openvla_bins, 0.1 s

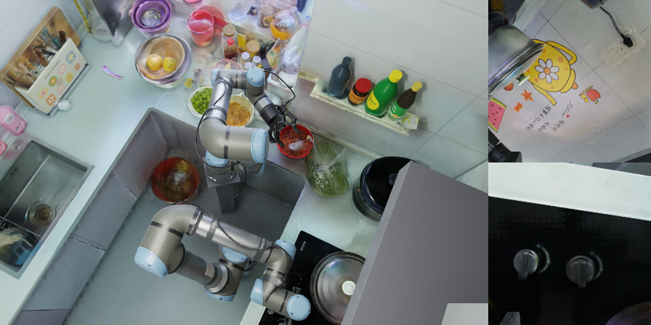R 179 563 1503, 1 34 94, 29 -90 32, 88. L 197 -93 1624, 57 77 -28, 61 -63 -49, 88. Camera 1824, 0 -34 -94

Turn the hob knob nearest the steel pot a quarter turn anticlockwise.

130 130 131 128 128 128 255 128 128 128 128 128 128 255
